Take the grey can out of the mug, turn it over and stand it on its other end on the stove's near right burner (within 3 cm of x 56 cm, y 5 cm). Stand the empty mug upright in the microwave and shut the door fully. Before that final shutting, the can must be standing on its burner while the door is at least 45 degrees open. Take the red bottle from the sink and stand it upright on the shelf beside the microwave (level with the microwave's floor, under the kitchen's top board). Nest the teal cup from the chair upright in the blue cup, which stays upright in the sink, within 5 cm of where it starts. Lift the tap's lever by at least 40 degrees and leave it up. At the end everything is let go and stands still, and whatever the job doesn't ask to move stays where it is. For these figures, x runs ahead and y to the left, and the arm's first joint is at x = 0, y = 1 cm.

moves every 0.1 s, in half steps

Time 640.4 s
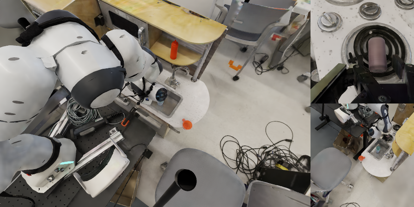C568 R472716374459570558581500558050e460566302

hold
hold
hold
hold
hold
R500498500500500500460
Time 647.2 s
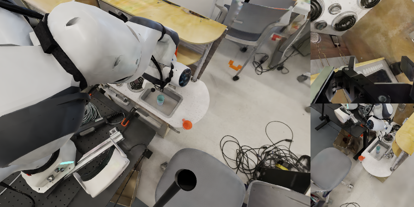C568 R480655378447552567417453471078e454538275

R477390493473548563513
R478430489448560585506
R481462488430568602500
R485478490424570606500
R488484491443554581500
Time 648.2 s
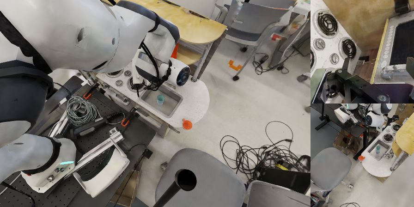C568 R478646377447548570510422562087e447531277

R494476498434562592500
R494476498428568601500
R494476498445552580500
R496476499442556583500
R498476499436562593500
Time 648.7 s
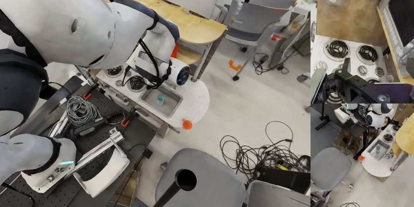C568 R477646377447549569560463571087e445530279

R500476522450550573500
R502474539471530547500
R503474553486516525500
R507478543494510515500
R510486540498506510500
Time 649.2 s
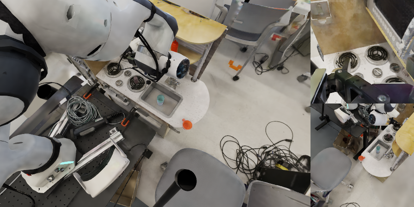C568 R477644382446549569578497562087e444530281

R514492536499506508500
R515496534499506508500
R515498534499506508500
R513498533500506506500
R513498533500506506500
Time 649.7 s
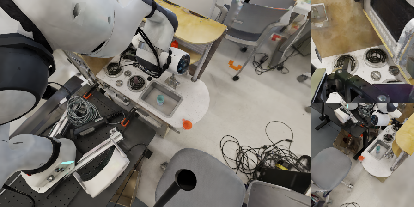C568 R477644386446548569578499562087e445531283

R514498531500506506500
R514496531500506506500
R514496525500506504500
R512496520500506504500
R511496515500506506500
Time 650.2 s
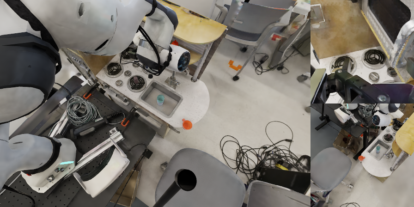C568 R478644389446548569578499562087e446532284

R510496513500506506500
R510494513500506506500
R508494512500506506500
R507496509500504504500
R504498506
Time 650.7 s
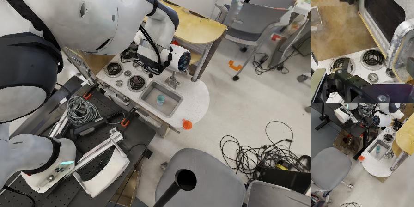C568 R479643390447547570580500561087e446533285

hold
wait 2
R499496497
R497496497
R497496497
R497496497
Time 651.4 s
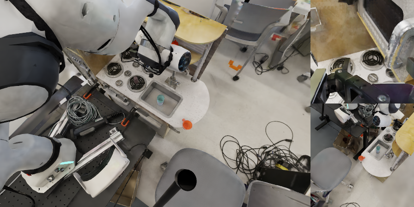C568 R479644391447547570580501560087e446533285

R498498499
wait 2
R497498507
R495498517
R488498525
R480500529
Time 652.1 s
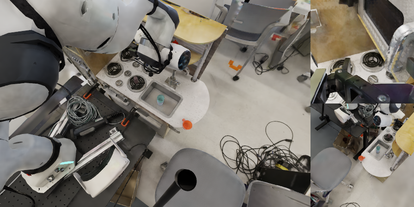C568 R478643392446546570579500561087e446533286

R476504529
R475506527
R466506504498512499500
R456506481497522497500
R442506460497530497500
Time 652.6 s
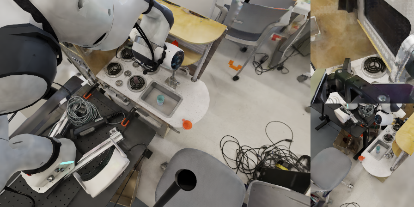C568 R473643396448544573582502557087e444532287

R431504441497532492500
R420500430495532491500
R414500423493532491500
R407500425491532490500
R404500428491530490500
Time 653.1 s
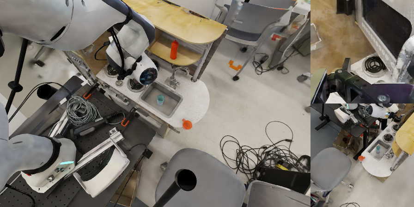C568 R462643389465543584593503537087e433523283

R437500420491520490500
R472500412493508491500
R509500407493502491500
R530500407494502493500
R539502423496494494500
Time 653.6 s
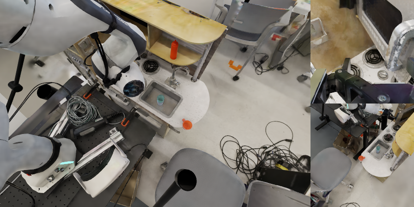C568 R461643377472545585595502530087e425518279

R541502445497486497500
R546502475497476497500
R555502502496472499500
R538508528496470499500
R519514544497470501500
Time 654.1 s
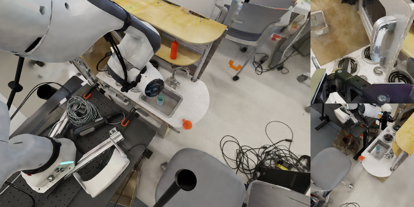C568 R469641375463547580591499542087e430520278

R488518553497472501500
R466520560497472501500
R443518529497480501500
R431514496499488502500
R425510466
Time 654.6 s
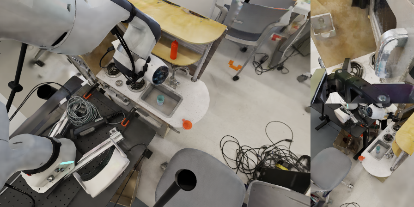C568 R463643382452545575585501553087e434523281

R420506447500500500500
R413500442503504499500
R406496439503504499500
R400494442503504497500
R400492444503504497500
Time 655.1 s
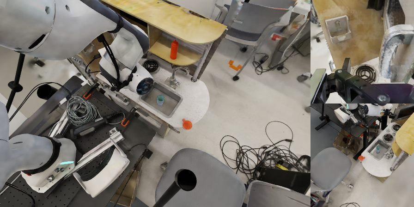C568 R449644376453541578586503551087e428519280

R399492450503506497500
R399494452503506497500
R397496456504506495500
R396496459502504494500
R396498464502504494500
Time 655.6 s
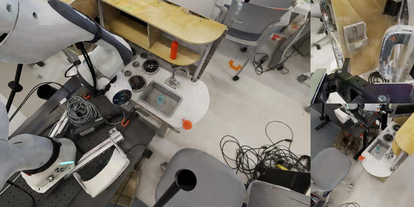C568 R433643372456537582588503547087e419515278

R395498467502504494500
R423498472500502494500
R449500471498500493500
R496500466497496492500
R530500462497494492500
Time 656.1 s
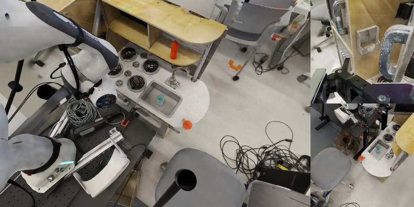C568 R424642370457536583589502545087e413513277

R548502465497486492500
R557502471496484494500
R555504481494482498500
R534508490496486500500
R524512492496486500500
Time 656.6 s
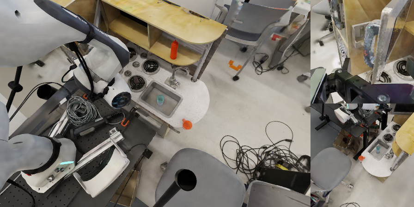C568 R433641367453538580586499551087e415514276

R517514494496486500500
R518512492496486500500
R520510493496488500500
R520510493495488502500
R518510492495488502500
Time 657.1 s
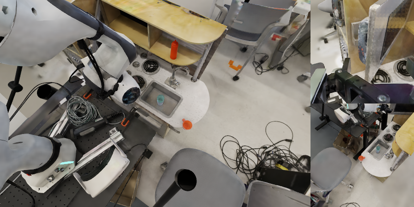C568 R437641367448539576582499557087e420515277

R518510492496488500500
R514510491496490500500
R508510490497492501500
R502510490497494501500
R500508489
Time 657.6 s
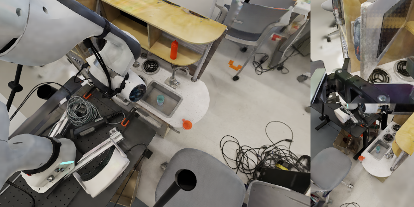C568 R439641368445539574580499560087e423516277

R498508489
R499508487
R500506489
R500504496
hold
